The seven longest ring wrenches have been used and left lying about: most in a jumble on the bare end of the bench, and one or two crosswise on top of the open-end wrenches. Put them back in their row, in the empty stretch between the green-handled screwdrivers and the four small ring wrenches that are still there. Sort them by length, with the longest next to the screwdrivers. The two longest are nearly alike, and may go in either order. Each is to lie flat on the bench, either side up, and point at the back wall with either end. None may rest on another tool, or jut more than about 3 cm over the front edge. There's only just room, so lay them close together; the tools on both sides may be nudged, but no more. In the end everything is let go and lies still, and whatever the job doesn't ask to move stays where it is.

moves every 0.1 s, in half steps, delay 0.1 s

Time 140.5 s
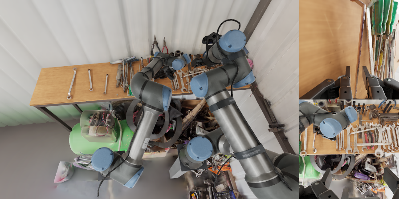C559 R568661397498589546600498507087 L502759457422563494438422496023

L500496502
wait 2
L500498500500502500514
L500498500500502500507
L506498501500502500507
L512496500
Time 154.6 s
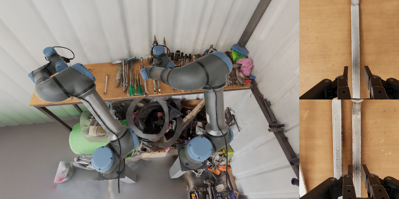C559 R513761453500600500600500508019 L334756450500600500600500508030

L500522500
L500518500
L500518498
L500514498
L500512498
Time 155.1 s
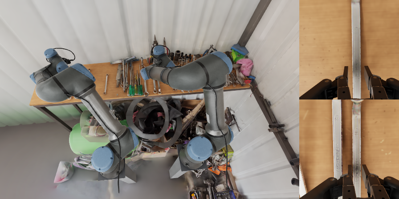C559 R513761453500600500600500508019 L334759450500600500600500508030

L500508500500500502470
L500506500500500500470
L500504500500500500471
L502502500500500500484
L500502500500500500484
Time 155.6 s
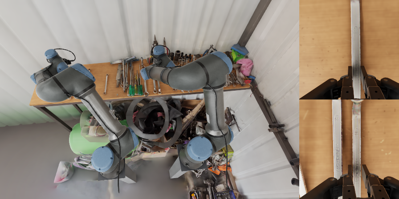C559 R513761453500600500600500508019 L334761450500600500600500508016

L500502500500500500484
hold
hold
hold
R500478500 L502480500
R500456500 L502458500
